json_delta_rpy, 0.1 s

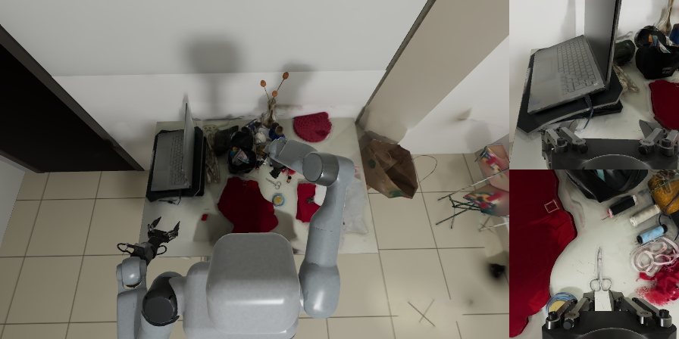R 527 -155 119, 0 0 -100, 83 -55 0, 22. L 293 336 204, 79 -21 -58, -24 -97 2, 89. Camera 32 -44 1400, 38 0 -92, -2 -100 -1

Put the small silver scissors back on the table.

{"done": true}
